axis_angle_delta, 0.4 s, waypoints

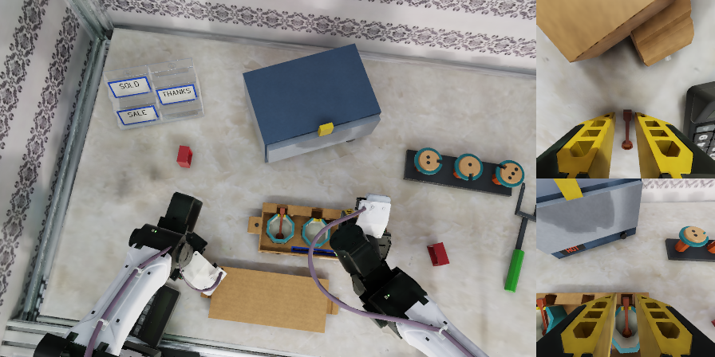R 345 -78 102, 74 3 -67, 1 -100 -3, 21. L 224 265 16, -1 0 -100, -87 49 1, 21. Camera 188 83 946, 24 3 -97, 13 -99 0

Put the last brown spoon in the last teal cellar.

right position: 0.0 0.1 0.0; rotation: -0.94 0.35 -0.01 0.6; gripper: 2.2
left position: -0.2 0.0 -0.3; rotation: 0.68 -0.56 0.47 0.4; gripper: 1.9
